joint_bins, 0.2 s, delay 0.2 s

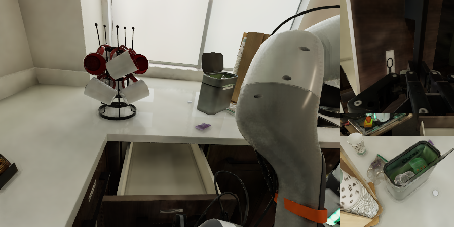R joints 40 52 34 -110 -79 94 72, 328 402 -114, 65 -51 -56, -44 35 -83, 14. Camera 167 660 394, 61 -67 -43, -70 -71 11

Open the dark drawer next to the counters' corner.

131 129 128 131 130 126 128 1
